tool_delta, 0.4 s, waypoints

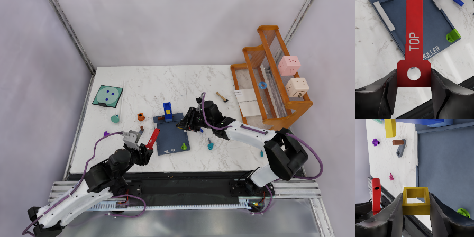R 7 827 439, -72 54 43, 63 77 9, 31. L -148 825 316, 47 41 78, 88 -26 -39, 41. Camera 953, -1 87 50, 100 1 0

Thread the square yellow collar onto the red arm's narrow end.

R506437537522518518469 L520505496499507495459
